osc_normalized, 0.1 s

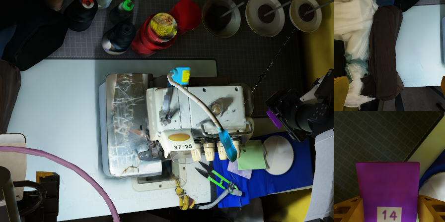R 401 -413 90, 18 -22 -96, -75 -66 1, 47. L 278 205 301, 46 0 -89, 2 -100 1, 93. Camera 306 215 951, 10 -36 -93, -2 -93 36

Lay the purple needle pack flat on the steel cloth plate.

[-0.089, 0.015, 0.033, -0.004, -0.010, 0.046, 0.09, 0.000, 0.000, 0.000, 0.000, 0.000, 0.000, -1.00]
